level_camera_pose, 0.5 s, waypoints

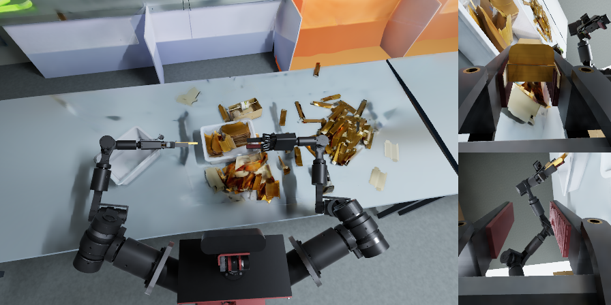R 99 1040 616, -100 -1 -5, 0 99 -13, 40. L -232 1125 660, 93 31 19, 36 -78 -51, 26. Camera 1313, 0 88 48, 100 0 0
R525760404400499495500599487040 L442781415593531519536422449026

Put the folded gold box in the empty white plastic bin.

R525760404400499495500599487041 L402783417585545527547457423021
